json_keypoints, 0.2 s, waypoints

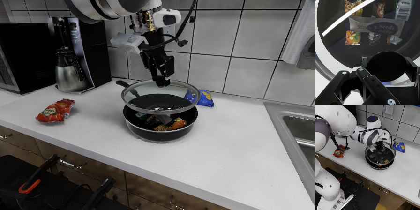R 495 -159 172, 25 -15 -96, 51 86 0, 59. Camera 15 -318 347, 83 30 -47, 34 -94 2
{"arm": {"points": [465.7, -140.9, 286.7, 475.4, -192.4, 171.8, 515.5, -124.6, 171.8]}}

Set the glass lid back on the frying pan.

{"arm": {"points": [469.0, -143.6, 259.6, 488.4, -176.1, 144.2, 507.8, -143.2, 144.5]}}
